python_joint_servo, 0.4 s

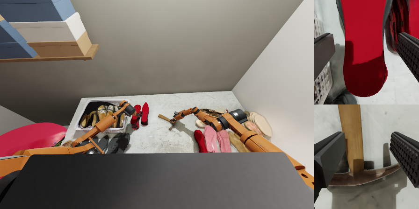R joints 153 -95 -118 21 74 39 -91, 592 -162 49, 26 38 -89, 80 -60 -3, 49. L joints -110 -95 130 -66 0 71 -34, 570 213 137, 27 -2 -96, -11 -99 -1, 66. Torso joints 156. Base. Camera 56 2 1010, 60 -1 -80, -1 -100 0
right.servo_j([2.662, -1.659, -2.057, 0.365, 1.297, 0.673, -1.594])
right.gripper.move(0.049)
left.servo_j([-1.919, -1.653, 2.268, -1.145, 0.001, 1.237, -0.595])
left.gripper.move(0.066)
torso.move(0.156)
base.move(0.000, 0.000, 0.000)

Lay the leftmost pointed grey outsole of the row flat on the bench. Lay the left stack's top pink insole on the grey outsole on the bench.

right.servo_j([2.804, -1.760, -2.178, 0.402, 1.099, 0.698, -1.000])
right.gripper.move(0.051)
left.servo_j([-1.842, -1.620, 2.285, -1.537, -0.007, 1.595, -0.654])
left.gripper.move(0.068)
